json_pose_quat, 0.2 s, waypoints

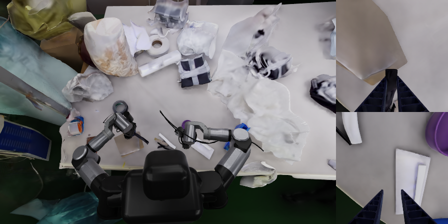R 255 -193 93, -5 -5 -100, 76 -65 -1, 33. L 359 216 81, -1 -1 -100, 93 -38 0, 19. Camera 78 -37 1256, 35 -1 -94, -6 -100 -1
{"right": {"position": [0.255, -0.193, 0.093], "rotation": [0.011, 0.907, 0.419, -0.031], "gripper": 0.033}, "left": {"position": [0.359, 0.216, 0.081], "rotation": [0.004, 0.830, 0.558, -0.007], "gripper": 0.019}}

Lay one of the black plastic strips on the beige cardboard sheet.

{"right": {"position": [0.258, -0.163, 0.087], "rotation": [0.011, 0.908, 0.419, -0.029], "gripper": 0.034}, "left": {"position": [0.355, 0.250, 0.079], "rotation": [0.003, 0.831, 0.556, -0.007], "gripper": 0.000}}
